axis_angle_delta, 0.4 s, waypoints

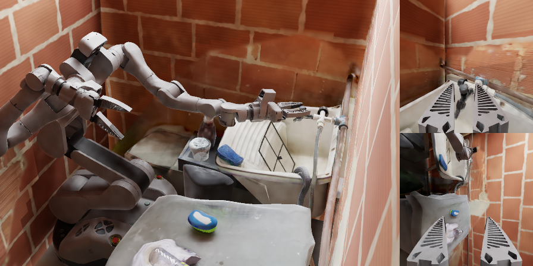R 328 -344 292, 94 -2 -35, 35 -3 94, 119. L 866 201 150, 82 57 -9, 57 -82 6, 61. Camera 983 -1406 1088, -28 78 -56, 94 34 0

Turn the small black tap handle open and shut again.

left position: 0.0 0.1 0.0; rotation: 0.20 0.06 -0.98 8.7; gripper: 6.2
